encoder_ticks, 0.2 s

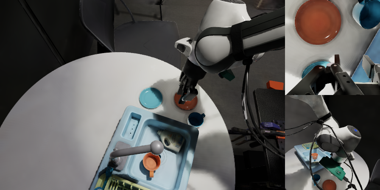R joints -18 23 -8 -122 40 139 -60, 537 -189 100, 17 33 -93, -10 94 32, 40. Camera 652 127 721, 4 -45 -89, -100 -10 0
1846,2313,1960,662,2504,3630,1367,40

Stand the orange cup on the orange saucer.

1883,2259,1986,606,2486,3682,1326,47
